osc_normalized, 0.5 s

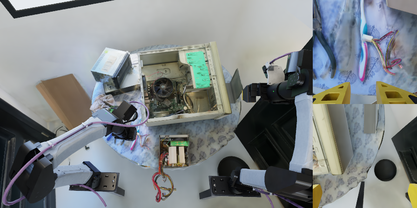R 279 -351 310, 46 3 -89, 2 -100 -2, 93. L 193 162 92, 16 -17 -97, -18 -97 14, 23. Camera -100 18 861, 52 3 -85, 3 -100 -1

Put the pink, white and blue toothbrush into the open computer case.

[0.000, 0.000, 0.000, 0.000, 0.000, 0.000, -1.00, -0.020, -0.014, -0.112, -0.012, 0.041, 0.020, 0.52]
